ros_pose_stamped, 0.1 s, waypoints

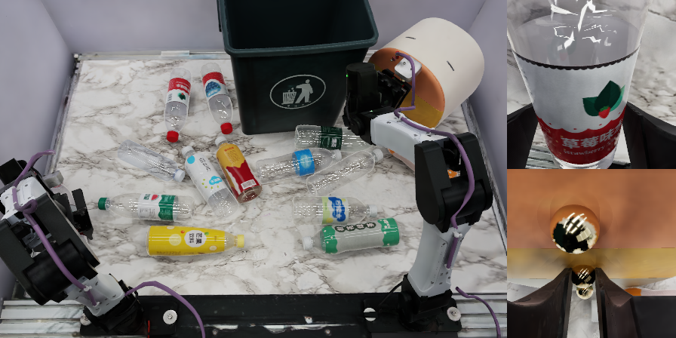R 490 -319 143, 62 -74 -26, -76 -65 1, 23. L 177 457 27, 15 6 -99, 40 -92 0, 79. Camera -168 36 974, 48 0 -87, -1 -100 0
right_pose: {position: {x: 0.4901, y: -0.3191, z: 0.1431}, orientation: {x: 0.723, y: -0.332, z: 0.549, w: 0.258}}
right_gripper: {position: 0.0231}
left_pose: {position: {x: 0.1768, y: 0.4573, z: 0.0273}, orientation: {x: -0.976, y: -0.204, z: -0.078, w: 0.016}}
left_gripper: {position: 0.0787}

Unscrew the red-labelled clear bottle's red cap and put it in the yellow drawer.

right_pose: {position: {x: 0.4880, y: -0.3160, z: 0.1431}, orientation: {x: 0.720, y: -0.334, z: 0.552, w: 0.255}}
right_gripper: {position: 0.0040}
left_pose: {position: {x: 0.1765, y: 0.4570, z: 0.0274}, orientation: {x: -0.976, y: -0.204, z: -0.080, w: 0.015}}
left_gripper: {position: 0.0386}
